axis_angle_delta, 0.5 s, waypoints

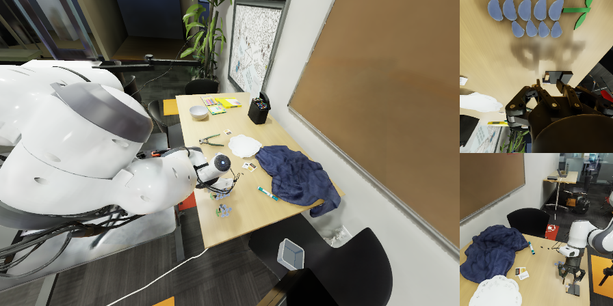R 393 -35 31, 1 47 -88, -100 2 1, 48. Camera 250 -507 754, 33 61 -73, 92 -37 10

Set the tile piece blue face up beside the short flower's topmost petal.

position: 0.2 0.1 -1.0; rotation: -0.99 0.06 0.14 1.0; gripper: 4.8
